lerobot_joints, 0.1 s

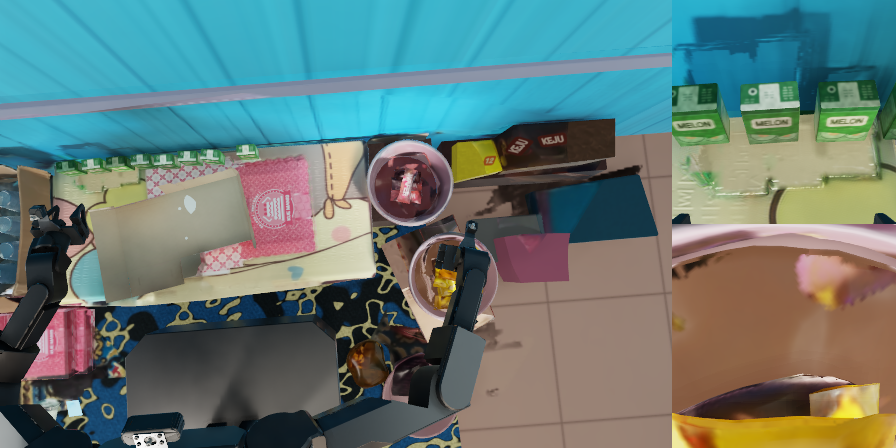R joints -23 64 32 -48 -72 9 70, 331 -653 40, 0 0 -100, -31 -95 0, 83. L joints 33 -50 -43 102 54 35 -40, 534 324 201, 82 0 -57, -1 -100 -1, 59. Camera 342 -328 1377, 9 0 -100, -8 -100 -1
{"right_j1.pos": -23.4, "right_j2.pos": 63.7, "right_j3.pos": 31.6, "right_j4.pos": -47.6, "right_j5.pos": -71.7, "right_j6.pos": 9.0, "right_j7.pos": 69.6, "right_grip.pos": 83, "left_j1.pos": 33.2, "left_j2.pos": -50.0, "left_j3.pos": -43.1, "left_j4.pos": 101.6, "left_j5.pos": 54.4, "left_j6.pos": 35.2, "left_j7.pos": -40.1, "left_grip.pos": 59}

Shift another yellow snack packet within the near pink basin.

{"right_j1.pos": -23.5, "right_j2.pos": 63.7, "right_j3.pos": 31.6, "right_j4.pos": -47.5, "right_j5.pos": -71.6, "right_j6.pos": 9.1, "right_j7.pos": 69.6, "right_grip.pos": 79, "left_j1.pos": 33.2, "left_j2.pos": -50.0, "left_j3.pos": -43.1, "left_j4.pos": 101.6, "left_j5.pos": 54.4, "left_j6.pos": 35.2, "left_j7.pos": -40.1, "left_grip.pos": 60}
